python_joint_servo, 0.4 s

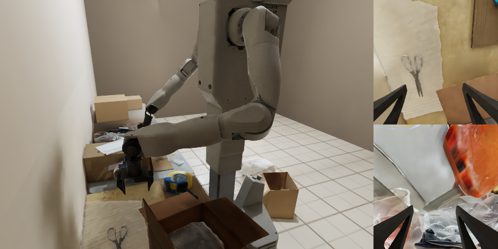R joints 14 -59 24 73 39 13 26, 362 -573 77, 32 8 -95, 91 24 33, 71. L joints 24 38 -43 -79 -37 13 76, 548 251 192, -3 -10 -100, -98 17 1, 90. Torso joints -30. Base. Camera 638 1027 745, -34 -87 -34, -93 37 0
right.servo_j([0.250, -1.024, 0.412, 1.271, 0.680, 0.234, 0.454])
right.gripper.move(0.071)
left.servo_j([0.415, 0.657, -0.748, -1.379, -0.643, 0.235, 1.321])
left.gripper.move(0.090)
torso.move(-0.030)
base.move(0.000, 0.000, 0.000)

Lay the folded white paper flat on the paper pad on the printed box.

right.servo_j([0.185, -0.992, 0.432, 1.177, 0.711, 0.286, 0.440])
right.gripper.move(0.072)
